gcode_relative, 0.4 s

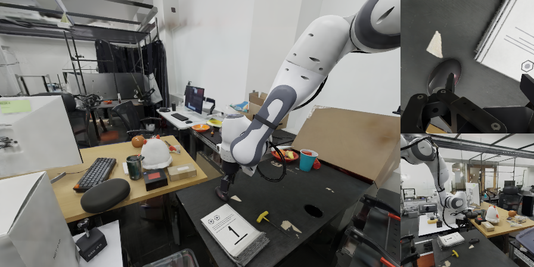R 609 115 120, 3 -3 -100, -37 93 -4, 86. Camera 241 588 615, 72 -60 -36, -64 -77 0

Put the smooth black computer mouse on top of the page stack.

G91 G1 X40.3 Y-39.4 Z10.9 A1.3 B1.0 C-20.4 S85.7
